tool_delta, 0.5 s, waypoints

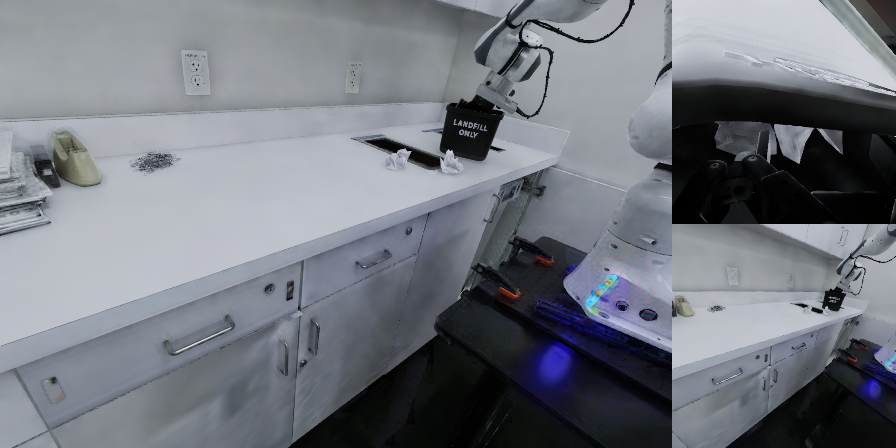R 482 251 1188, -31 94 16, -92 -33 21, 75. Camera 327, 5 49 87, 99 -10 0

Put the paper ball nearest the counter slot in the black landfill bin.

R493548373522498499513
